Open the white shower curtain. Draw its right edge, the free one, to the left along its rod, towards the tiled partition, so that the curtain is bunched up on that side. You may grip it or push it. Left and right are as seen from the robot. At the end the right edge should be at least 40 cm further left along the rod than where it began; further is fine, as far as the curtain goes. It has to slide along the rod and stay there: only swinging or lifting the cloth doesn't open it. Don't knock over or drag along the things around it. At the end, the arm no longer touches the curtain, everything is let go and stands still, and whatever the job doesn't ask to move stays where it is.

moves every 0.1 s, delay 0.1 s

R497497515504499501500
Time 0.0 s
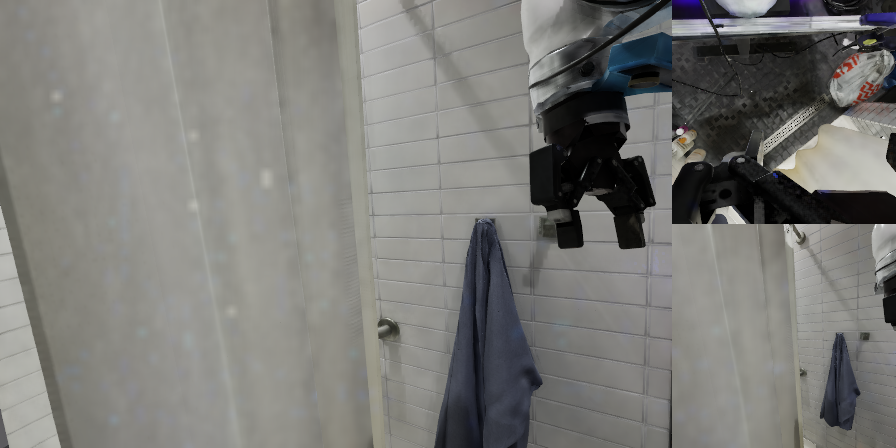C507 R566526332494595470406485469085e621451244

R494494529508499503500
R489490551514498504500
R488485566517497505500
R487482576519496505500
R487481581520496505500
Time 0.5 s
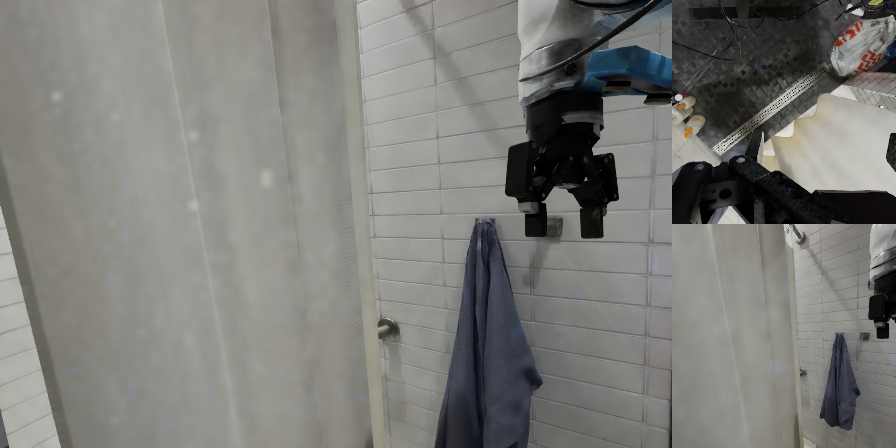C507 R562523347488598487407485466085e619450248

R487481584520496505500
R487482584520496505500
R488482584520496505500
R488481584521496504500
R488481584521496504500
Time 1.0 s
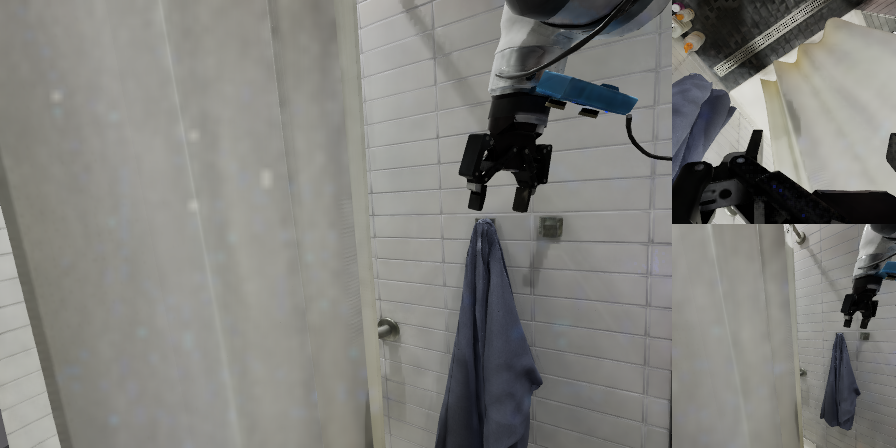C507 R556518373481598510409486460085e616446256

R487481584521496504500
R486481584521495504500
R485481584521495504500
R483481584521495505500
R481481584521495506500
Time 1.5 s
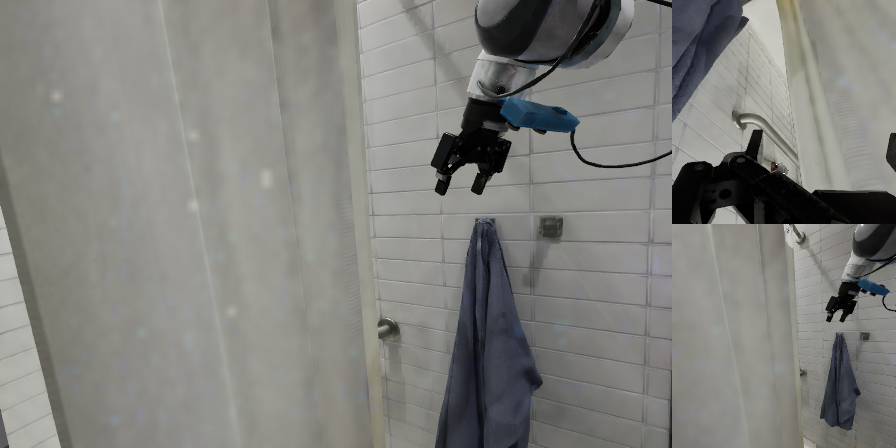C507 R552512403474590536412493454085e611443268

R480482581520495506500
R480482580519496506500
R482484569516496505500
R484485559514497504500
R488489540509497502500
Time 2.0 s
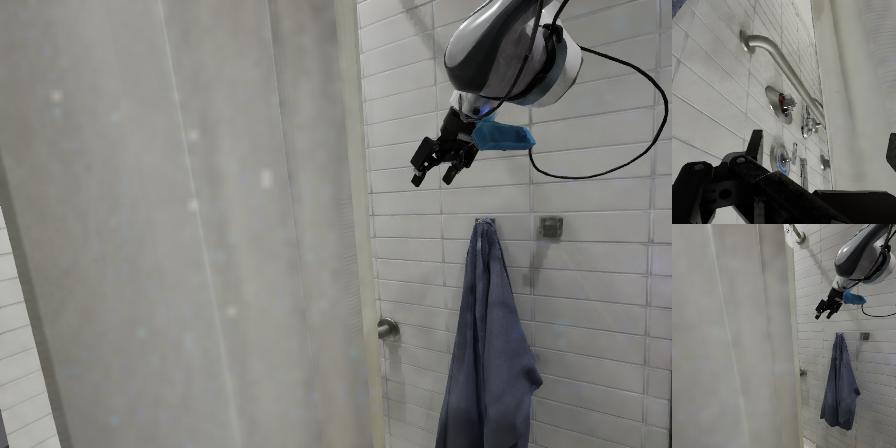C507 R547507431466575556414498449085e605442284

R492491525506498501500
R494492514504498501500
R496491508503499501500
R497492505
R498493505
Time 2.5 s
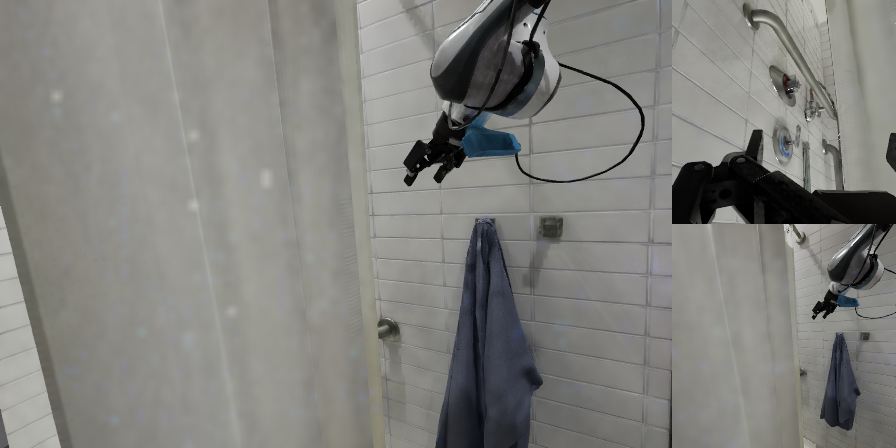C507 R545506436465573559414500449085e602442289

R498495504
R499497503
R499499502
hold
hold
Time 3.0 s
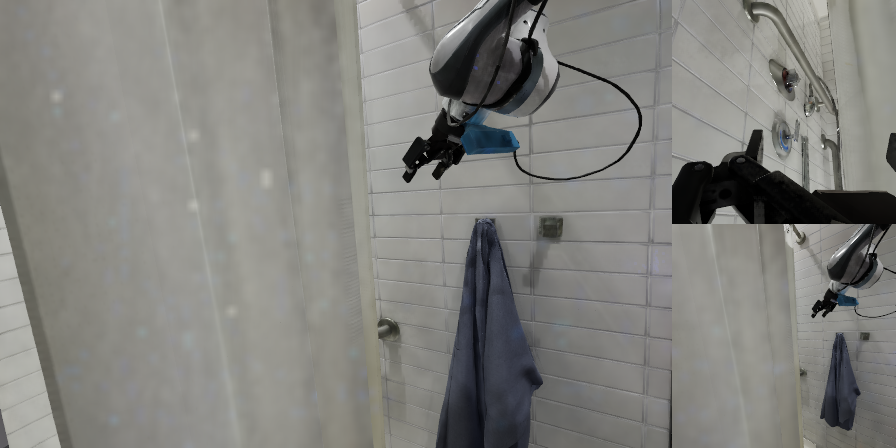C507 R545504437464572560415500448085e602442289

hold
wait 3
R496500515501499501500
R491500530501498501500
R485501551503497502500
R480503568504496502500
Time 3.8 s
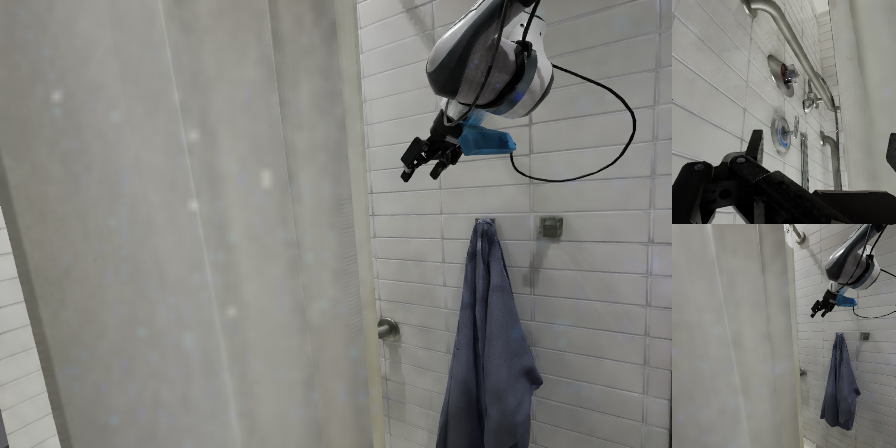C507 R544504440462570560415499447085e600443293

R476505579504496502500
R473505585504495501500
R466505583504495501500
R463503580503494502500
R454502569503493502500
